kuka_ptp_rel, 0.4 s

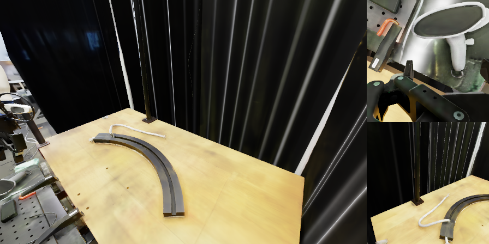R joints 28 -9 31 -163 13 136 18, 140 235 116, -24 -22 -94, -47 88 -9, 88. Camera 243 -503 480, 67 57 -49, 64 -77 -3

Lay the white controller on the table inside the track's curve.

PTP_REL {A1 0.38, A2 2.91, A3 0.95, A4 1.31, A5 -1.31, A6 0.51, A7 0.90}
